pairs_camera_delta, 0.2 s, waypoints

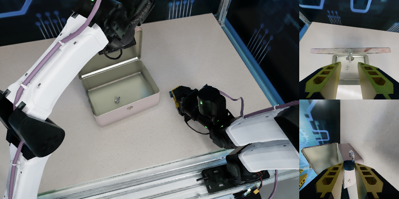R 88 -17 752, -52 -45 73, 24 75 62, 23. L -115 -166 622, -30 -14 94, 91 -35 23, 37. Camera 702, 0 -54 -84

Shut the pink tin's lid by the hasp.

R: position x=+0 y=+0 z=+0 rotation rx=-0.1 ry=+0.1 rz=+0.0 grip=-23 | L: position x=-2 y=-2 z=+12 rotation rx=-0.4 ry=-0.3 rz=-0.4 grip=+1
